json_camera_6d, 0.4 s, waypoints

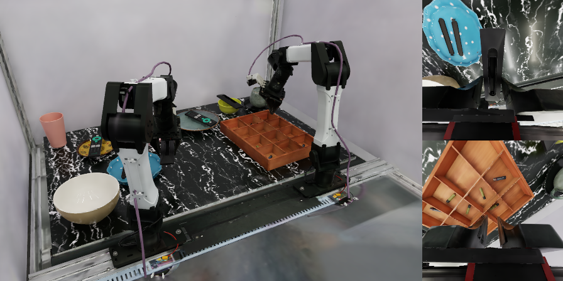R 255 -134 1360, -34 69 64, 24 -60 76, 22. L -144 30 1071, -3 62 79, 99 -6 9, 44. Camera 705, 0 -86 -51
{"right": {"position": [0.255, -0.134, 1.360], "rotation": [-0.912, -0.409, -0.039, 0.237, -0.599, 0.765], "gripper": 0.022}, "left": {"position": [-0.144, 0.030, 1.071], "rotation": [-0.105, -0.783, 0.613, 0.994, -0.062, 0.091], "gripper": 0.044}}

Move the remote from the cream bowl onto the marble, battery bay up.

{"right": {"position": [0.329, -0.094, 1.331], "rotation": [-0.969, -0.217, -0.115, 0.017, -0.525, 0.851], "gripper": 0.022}, "left": {"position": [-0.080, -0.002, 1.126], "rotation": [0.109, -0.809, 0.577, 0.993, 0.062, -0.101], "gripper": 0.028}}
